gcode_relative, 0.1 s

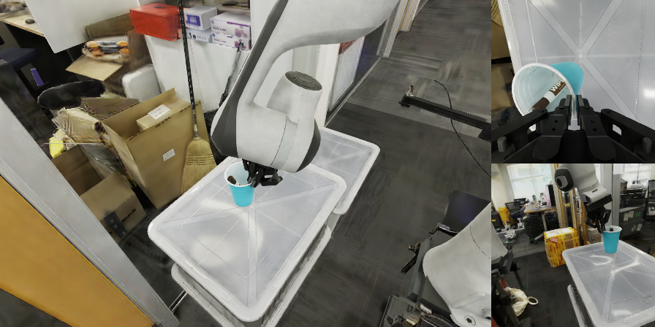R 483 14 196, 32 5 -95, -94 12 -31, 7. Camera 202 395 722, 45 -56 -70, -81 -58 -5

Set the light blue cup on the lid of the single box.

G91 G1 X-1.3 Y-9.2 Z1.3 A0.0 B0.0 C-0.3 S6.7
